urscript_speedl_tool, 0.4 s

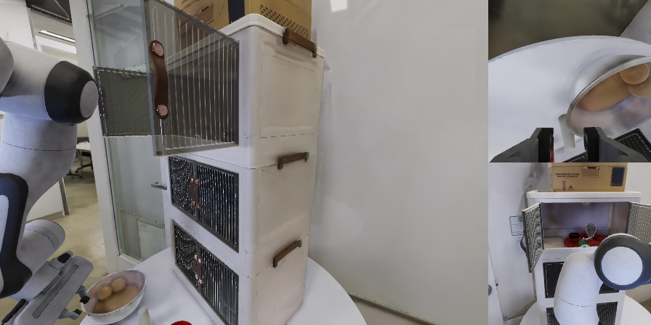R -454 513 452, 58 79 19, -10 -16 98, 27. Camera 629, 0 20 98, 100 -1 0

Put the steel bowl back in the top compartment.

speedl(in_tool([0.001, 0.001, 0.001, 0.00, 0.00, 0.00]), a=5)
rq_move(157)
